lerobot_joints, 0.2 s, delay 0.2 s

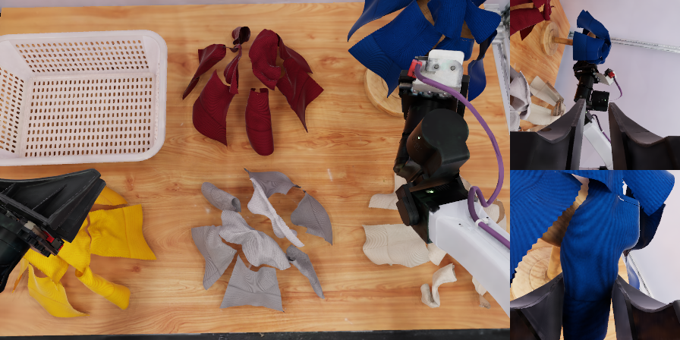R joints 12 98 50 45 33 -19, 485 -304 202, 94 -35 -5, -31 -88 36, 42. L joints -2 46 52 -20 25 -84, 278 194 351, 86 -46 -22, 20 -10 98, 23. Camera 149 1 823, 28 0 -96, -2 -100 0
{"right_j1.pos": 12.3, "right_j2.pos": 98.1, "right_j3.pos": 49.8, "right_j4.pos": 45.0, "right_j5.pos": 32.6, "right_j6.pos": -19.1, "right_grip.pos": 49, "left_j1.pos": -1.8, "left_j2.pos": 46.2, "left_j3.pos": 51.6, "left_j4.pos": -19.7, "left_j5.pos": 25.4, "left_j6.pos": -83.7, "left_grip.pos": 27}

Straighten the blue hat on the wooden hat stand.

{"right_j1.pos": 15.7, "right_j2.pos": 102.2, "right_j3.pos": 52.3, "right_j4.pos": 48.7, "right_j5.pos": 42.3, "right_j6.pos": -25.5, "right_grip.pos": 0, "left_j1.pos": -1.8, "left_j2.pos": 46.2, "left_j3.pos": 51.6, "left_j4.pos": -19.7, "left_j5.pos": 25.4, "left_j6.pos": -83.7, "left_grip.pos": 28}
